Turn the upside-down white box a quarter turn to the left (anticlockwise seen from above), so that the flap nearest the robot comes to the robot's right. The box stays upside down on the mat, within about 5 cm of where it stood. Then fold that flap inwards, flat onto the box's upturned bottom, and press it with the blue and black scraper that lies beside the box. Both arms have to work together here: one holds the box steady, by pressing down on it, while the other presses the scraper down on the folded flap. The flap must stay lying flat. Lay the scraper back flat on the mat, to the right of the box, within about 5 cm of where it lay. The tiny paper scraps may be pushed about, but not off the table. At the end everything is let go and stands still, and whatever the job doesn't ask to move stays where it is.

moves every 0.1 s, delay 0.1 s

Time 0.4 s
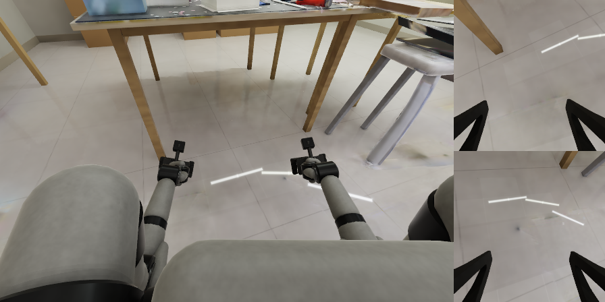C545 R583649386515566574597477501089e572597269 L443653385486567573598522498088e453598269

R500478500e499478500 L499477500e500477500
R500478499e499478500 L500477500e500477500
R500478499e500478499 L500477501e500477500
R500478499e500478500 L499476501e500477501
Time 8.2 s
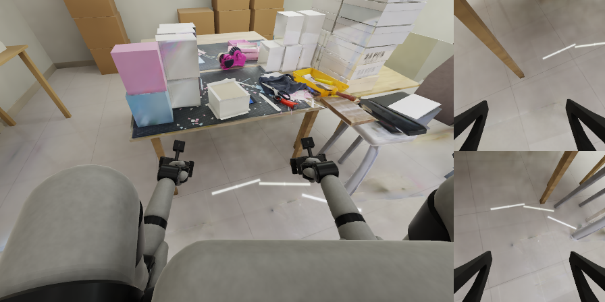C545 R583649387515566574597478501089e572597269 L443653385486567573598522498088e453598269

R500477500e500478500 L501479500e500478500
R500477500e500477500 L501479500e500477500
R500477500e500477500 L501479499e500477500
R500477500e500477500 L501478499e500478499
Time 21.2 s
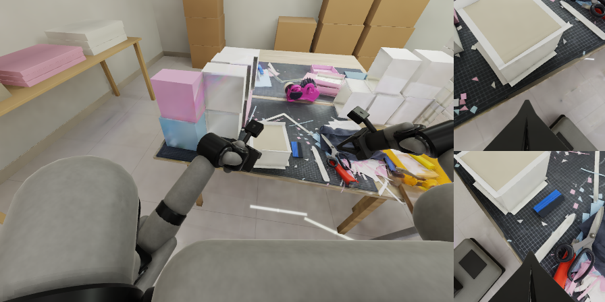C545 R591604363458575551577500564000e611572252 L519612359547570554576499435000e450594272

B514488514
B514488514
B514488513
B515487513
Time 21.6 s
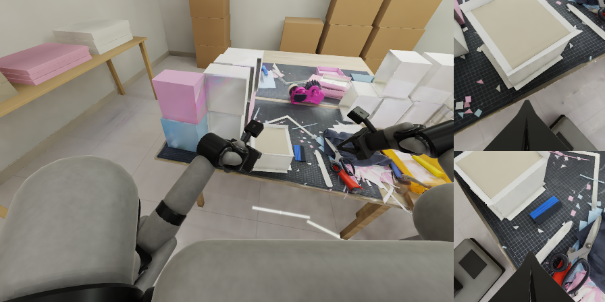C545 R591604363458575551577500564000e611572252 L519612359547570554576499435000e450594272

B515487513
B515487513
B515487513
B514488513
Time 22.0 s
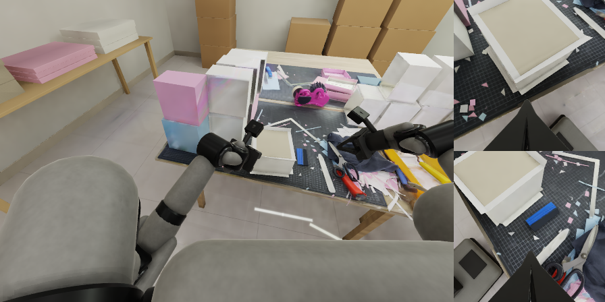C545 R591604363458575551577500564000e611572252 L519612359547570554576499435000e450594272

B514488514
B514488514
B514487513
B511490509
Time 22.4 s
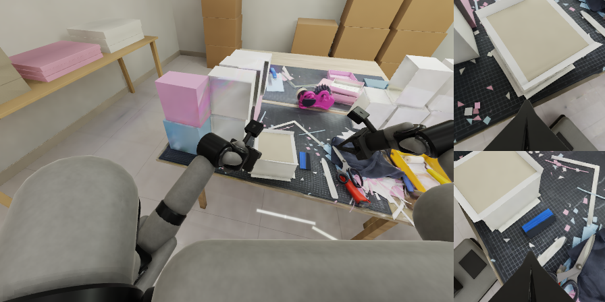C545 R591604363458575551577500564000e610572252 L519612359547570554576499435000e450594272

B507493505
B503496502
hold
hold
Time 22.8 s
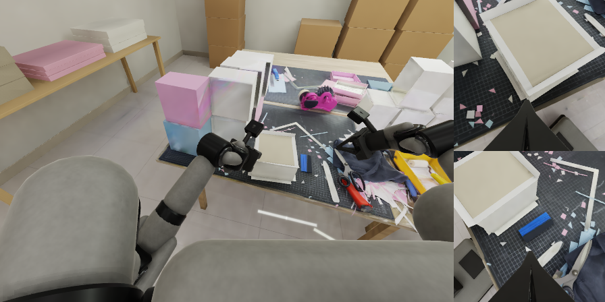C545 R591604363458575551577500564000e611572252 L519612359547570554576499435000e450594272

hold
R492506510499501499500 L497503504501506500500
R483514520498503499500 L494506509501511500500
R483514522499503499500 L490508509500512501500
R486508525500503498500 L489508510500512501500
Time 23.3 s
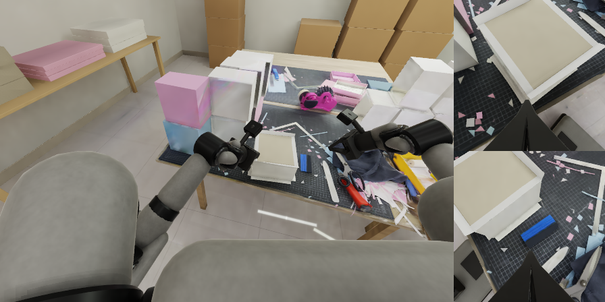C545 R585609366458576549578502563000e609572257 L519614361552569550570499428000e445590274

R487508526500504497500 L492507509500513500500
R484509523499503498500 L491507508500511501500
R492504515 L495504504500507501500
R495502513500502499500 L496503503500506501500
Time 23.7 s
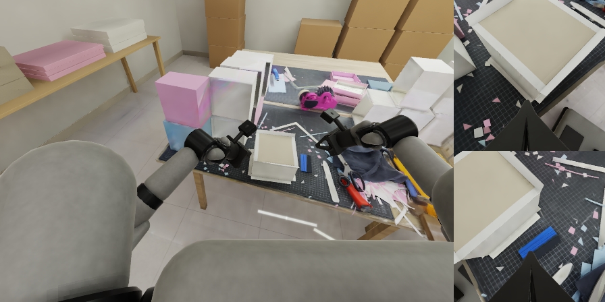C545 R579614375461578550580501561000e606573266 L516617365559569542558499419000e437583278

R494504512 L497503503500506500500
R492507511499502499500 L495503504501506500500
R494505509 L496503503501505501500
R496503508 L497503502500504501500
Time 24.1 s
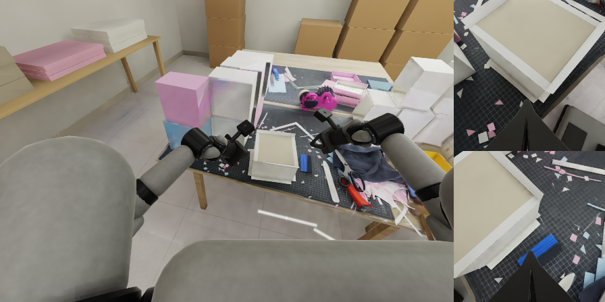C545 R577616379463578550581501559000e603574270 L515618366562568538552500414000e435580280

R497502507499501498500 L498501502500504500500
R496504506 L497501502500504500500
R497502506 L497502501500503501500
R498502506500502499500 L497502501500503501500
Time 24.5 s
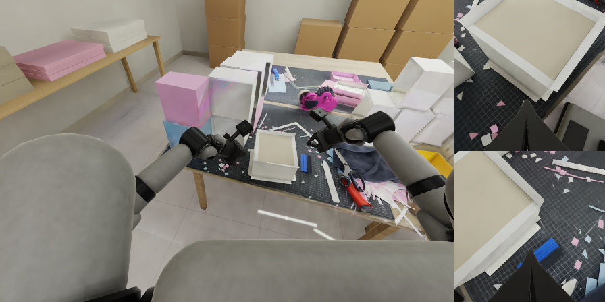C545 R575617381464579549581501559000e601574273 L514619367564569535548500412000e434578281

R498502505
R499502502 L498500500
hold
hold
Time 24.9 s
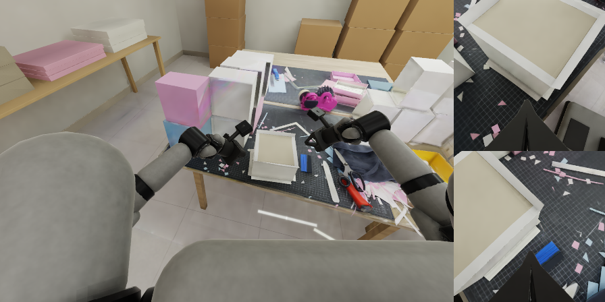C545 R574618383464579550582501558000e600574274 L514619368564569534546500411000e434578281

hold
hold
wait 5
R496512505 L506511504
R492526510 L513522509
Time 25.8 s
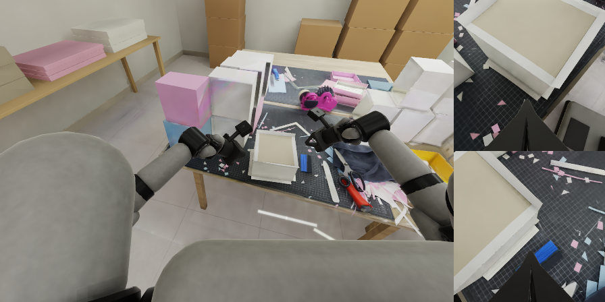C545 R574618383465579550582500557000e600574275 L514619367564569533546500411000e433577281

R490522509 L514519507
R488512507 L519509505
R488505510 L519506507
R488500507 L517505505
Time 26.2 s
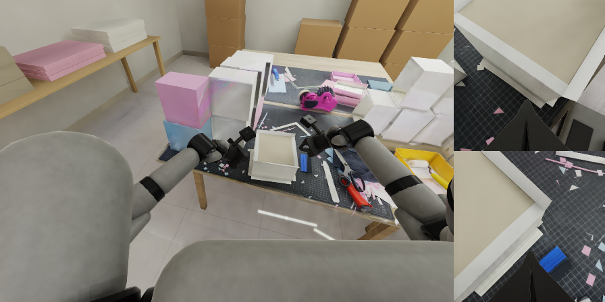C545 R571628386466580549582500557000e596577277 L518628370564570533546500411000e439580283

R489496501 L514499504
R494493502 L508495504
R493494503501498500500 L506495502
R493495506501496500500 L505497498501498499500
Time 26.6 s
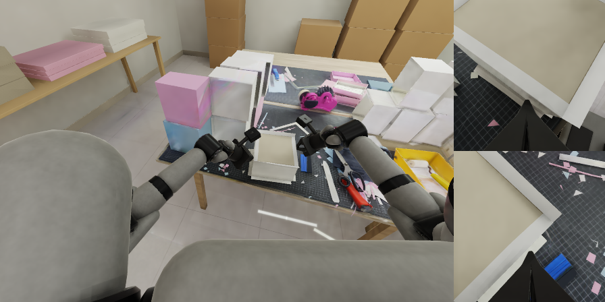C545 R568628387466580549582500557000e594577279 L522629371564569532545500411000e442581285

R493495510501495500500 L505497496501496499500
R492496513501494500500 L506497493501495499500
R489495514501493499500 L506500491501495499500
R486495515500492500500 L509500489501495499500
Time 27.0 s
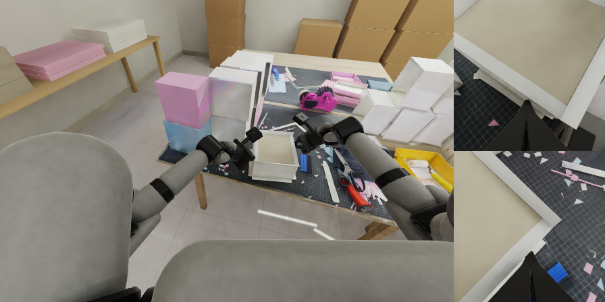C545 R567628390465580548579498561000e593575282 L522628371563569536548502412000e442582284

R484494515500491500500 L510499488500495499500
R483494514501491500500 L512499487500495498500
R482494514501491500500 L513498488501495498500
R481495512500491501500 L515498488501495498500
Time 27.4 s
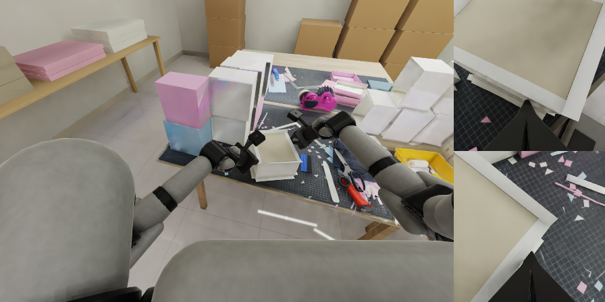C545 R564628396463581545572495569000e590571289 L524628367559568543555504417000e444586280

R480494511501491501500 L516497489500495498500
R479495510501491501500 L517497490500495498500
R478496508500490500500 L517496491501495498500
R477496507500490500500 L518496491501495498500
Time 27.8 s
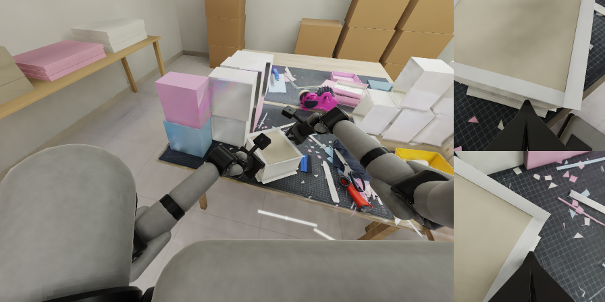C545 R560627401460582542565493576000e586567294 L529628364557567547560505420000e447589277

R476496506500490501500 L517496493501495498500
R477497504499490501500 L517496494502495498500
R477498502499490501500 L516496495502494499500
R476498501500491501500 L516496495501494499500
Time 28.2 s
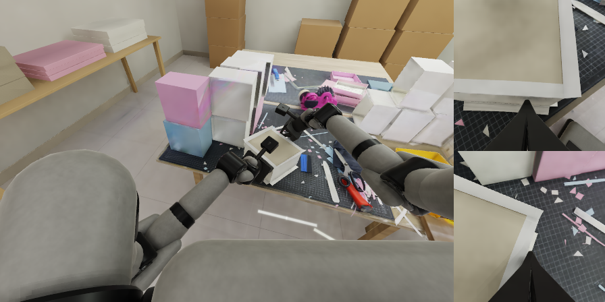C545 R554626404457582538556491582000e582564299 L534628361555566552565506424000e452593275

R478498501500491500500 L515494497501494499500
R480499499499491500500 L514495499502494499500
R481499498499491500500 L514496500502494499500
R480499497500491500500 L514496501502494500500
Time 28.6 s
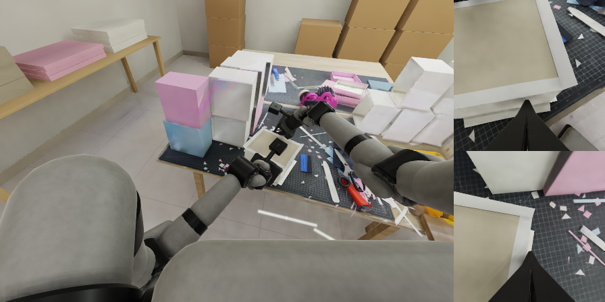C545 R548625405455582534547490588000e578562302 L540627359552565556570506428000e458595273

R481500496500491500500 L513496501502494500500
R486501495498493500500 L508496501501495499500e520507491
R489501495498494500500 L506496502501495499500e520507490
R489501495499494500500 L507497503500496499500
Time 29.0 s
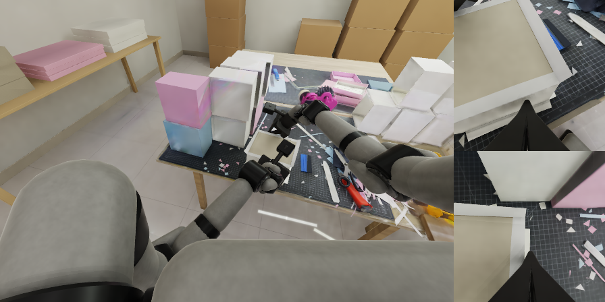C545 R543624406453583531539488591000e576561303 L545627358548564560573508432000e464598271

R488501495499494500500 L508496503501496499500
R491502495499496500500 L504497502501497500500
R492502494498496500500 L503496503501496500500e515503492
R491502494499496500500 L505496502501496500500e519504491
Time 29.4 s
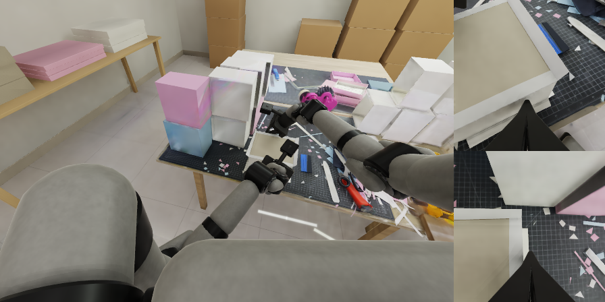C545 R540624405452583529535487593000e575560304 L547627358547564561575508434000e468599270

R489502493499495500500 L507496502500496499500
R491502494499496501500 L505498501500497499500
R494503494498497501500 L502498501
R495503495498498501500 L499498502
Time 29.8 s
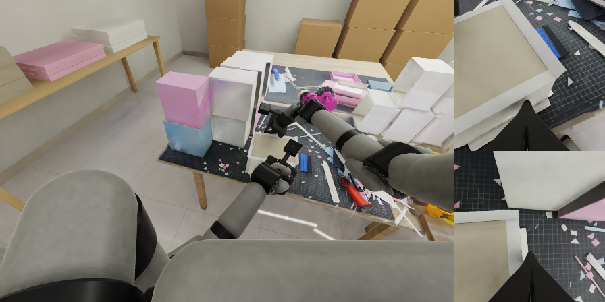C545 R538624405452583528532486594000e574560304 L549627358545563563577508436000e473600267

R497503495 L499498502
R498503495 L498497502
R498503495 L499497501
R498503496 L499498501
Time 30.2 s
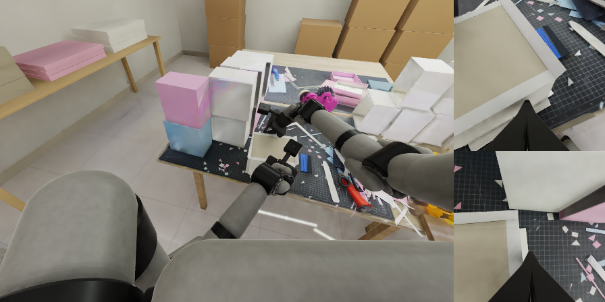C545 R538624405451583527531487594000e574560304 L550627358545563564577508437000e474600267

R499503496 L499498501
R499502497 L499498502
R500502497 L499498502
R500502498 L499498501
R499502498 L499499501
R501502498
R500502498 L499499501
R501502498 L499498501
R501501498 L499498501
R500502498
R500502498
R501501498
R501499502
R502496505 L499499500
